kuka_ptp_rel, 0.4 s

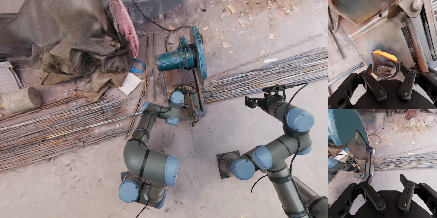R joints -72 -54 -112 -77 81 15, 374 -396 550, 49 -2 -87, -1 -100 1, 88. L joints -115 -121 -108 -39 85 0, 465 -64 110, 0 -10 -99, -44 -89 9, 87. Camera 252 84 1467, 15 -3 -99, -18 -98 0

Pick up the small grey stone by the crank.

L: PTP_REL {A1 0.19, A2 2.32, A3 0.39, A4 -2.72, A5 0.00, A6 0.19}
L: GRIP(87.6)
